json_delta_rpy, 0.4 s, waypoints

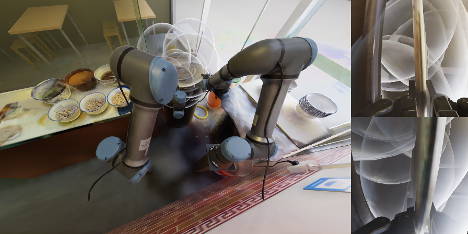R 709 -267 67, 89 45 -9, 5 9 99, 15. L 570 -29 63, 99 3 -10, 10 2 99, 13. Camera -134 -2 747, 50 -2 -86, 0 -100 2

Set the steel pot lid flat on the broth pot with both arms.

{"right": {"position": {"x": -4.6, "y": -9.1, "z": 0.3}, "rotation": {"roll": -9.0, "pitch": 5.3, "yaw": -0.6}, "grip": 0.34}, "left": {"position": {"x": 1.6, "y": -0.7, "z": -4.1}, "rotation": {"roll": 0.1, "pitch": 2.9, "yaw": 0.0}, "grip": 0.00}}
